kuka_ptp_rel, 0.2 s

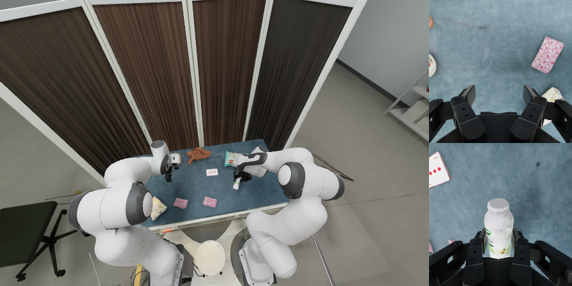R joints -67 21 61 -146 9 146 -47, 423 -206 82, -12 40 -91, -22 -90 -37, 34. L joints -34 -5 34 -146 5 142 36, 447 254 164, 0 1 -100, -100 -10 0, 70. Camera -124 -23 1151, 65 -3 -76, -6 -100 -1

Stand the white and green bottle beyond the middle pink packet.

R: PTP_REL {A1 -3.71, A2 3.82, A3 4.96, A4 -2.73, A5 0.74, A6 6.10, A7 -10.49}
R: GRIP(20.4)
L: GRIP(70.2)
